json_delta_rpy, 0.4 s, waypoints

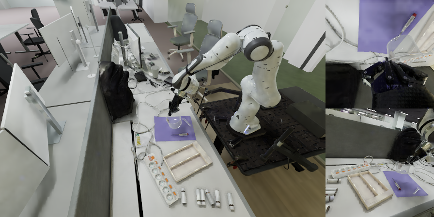R 504 -190 152, 48 21 -85, -14 98 16, 6. Camera 746 550 931, -18 -71 -68, -97 25 -1

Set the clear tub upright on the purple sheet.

{"arm": {"position": {"x": 19.5, "y": -68.5, "z": -21.4}, "rotation": {"roll": -1.4, "pitch": -12.5, "yaw": 4.8}, "grip": 0.00}}
